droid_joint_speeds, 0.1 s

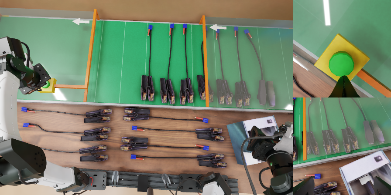R joints -56 47 60 -62 -32 -31, 192 -371 279, 74 -17 -65, -22 -98 0, 67. L joints 20 107 96 -68 -5 -17, 369 401 163, 15 14 -98, 62 -79 -1, 0. Camera 145 3 858, 25 -1 -97, 3 -100 2

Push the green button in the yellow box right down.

[0.01, 0.00, -0.01, 0.01, 0.00, 0.01, 0.30, -0.01, -0.02, -0.30, 0.32, -0.01, 0.01, 1.00]
